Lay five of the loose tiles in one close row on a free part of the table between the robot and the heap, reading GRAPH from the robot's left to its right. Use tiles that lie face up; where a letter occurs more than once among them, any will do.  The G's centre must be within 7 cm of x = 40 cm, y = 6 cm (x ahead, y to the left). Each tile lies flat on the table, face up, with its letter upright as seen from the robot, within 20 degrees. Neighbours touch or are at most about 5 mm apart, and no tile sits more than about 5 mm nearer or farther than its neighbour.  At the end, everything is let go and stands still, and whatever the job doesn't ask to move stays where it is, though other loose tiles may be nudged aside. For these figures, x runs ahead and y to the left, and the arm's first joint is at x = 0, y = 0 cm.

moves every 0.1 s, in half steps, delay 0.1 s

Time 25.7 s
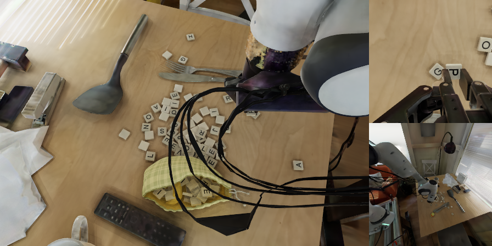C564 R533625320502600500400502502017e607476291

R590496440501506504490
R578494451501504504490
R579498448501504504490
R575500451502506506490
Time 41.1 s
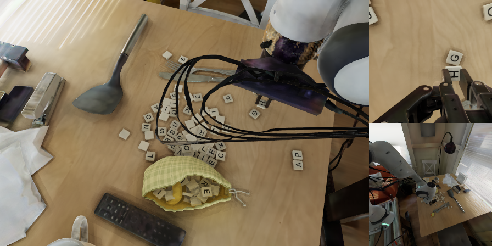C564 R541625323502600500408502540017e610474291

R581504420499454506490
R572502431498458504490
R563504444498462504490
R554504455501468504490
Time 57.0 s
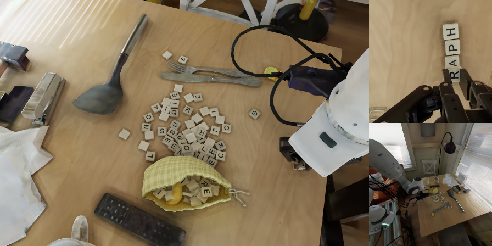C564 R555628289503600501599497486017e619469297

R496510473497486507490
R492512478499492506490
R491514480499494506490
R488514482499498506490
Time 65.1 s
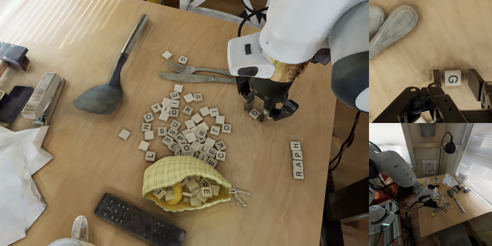C564 R537634323501600500571500430039e607479308

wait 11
R503498501500500500461
R503498501498500501461
R503488498498500501463
R505480497500500500474
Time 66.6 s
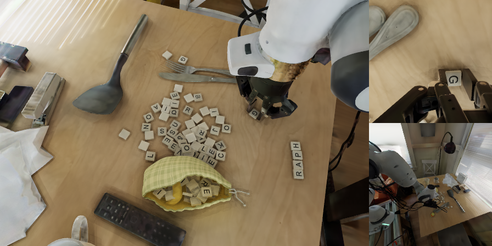C564 R537634323501600500571500430022e607479308

R508472490500510500482
R510466483500518500482
R515464475500534500482
R519464468499544498490
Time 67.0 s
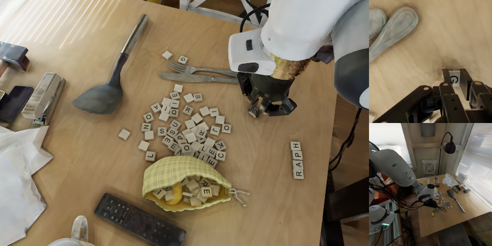C564 R537632323500600501568501427017e608478307

R521468464499552498490
R524470464498556497490
R524474464498558497490
R524476464498558497490
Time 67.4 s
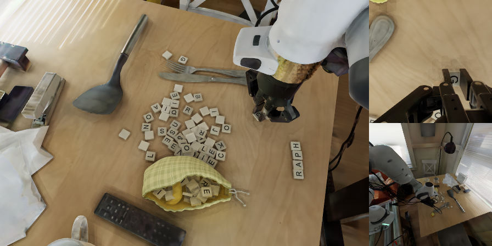C564 R538629318499600501548501412017e611475304

R524478464499558498490
R524480464499558498490
R524480464499558498490
R524482464497558499490
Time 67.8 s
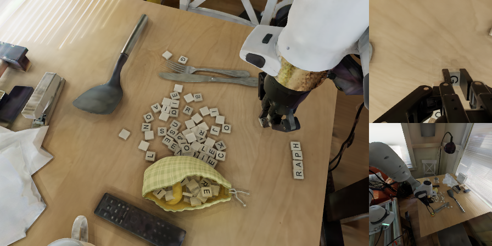C564 R540627314500600501522501402017e613473301

R522482465497558499490
R521484464497558499490
R521484464499558498490
R521486464499558498490
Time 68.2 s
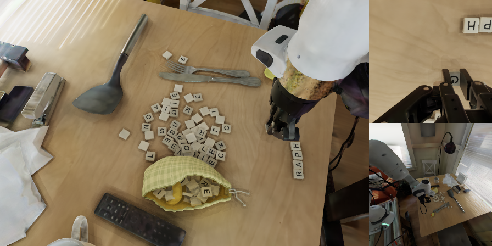C564 R543626309500600500494500400017e615472298

R521488464497558499490
R521488464497558499490
R519488465498558501490
R519488465498558501490
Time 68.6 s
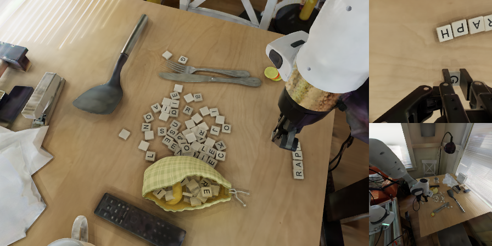C564 R545625304501600500467501406017e616471295

R518490463498558501490
R517490464498558501490
R517492464498558501490
R515494465499560503490
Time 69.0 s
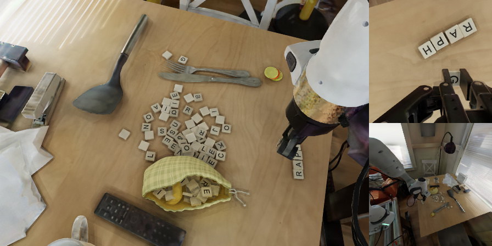C564 R547625299501600500442501419017e618470292

R517494464499560503490
R518496466499558503490
R518496466498558501490
R516496467498558501490
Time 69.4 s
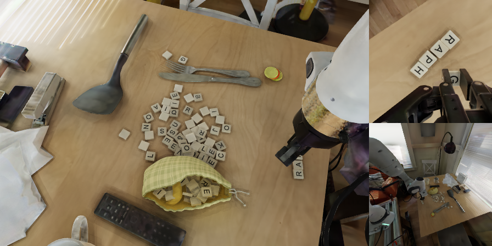C564 R549626294501600501421501438017e619469290

R516496467498558501490
R515498465498558501490
R515500465497558502490
R515500465498558504490
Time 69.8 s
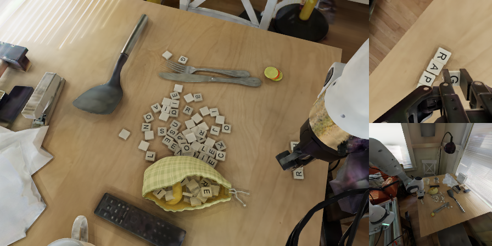C564 R551626289501600501406501466017e619469287

R514502468499560503490
R516504470498560501490
R514508468498552501490
R514512471498546501490
